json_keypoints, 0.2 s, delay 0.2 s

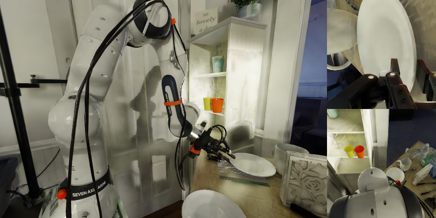R 554 -137 97, 50 -71 -50, -27 41 -87, 26. Camera 4 -437 452, 52 83 -20, 84 -54 -3
{"arm": {"points": [494.4, -51.2, 156.4, 560.5, -146.1, 117.0, 547.9, -127.1, 77.0]}}

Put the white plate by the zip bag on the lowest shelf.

{"arm": {"points": [494.7, -50.1, 155.7, 557.0, -139.3, 104.2, 551.3, -131.1, 86.9]}}
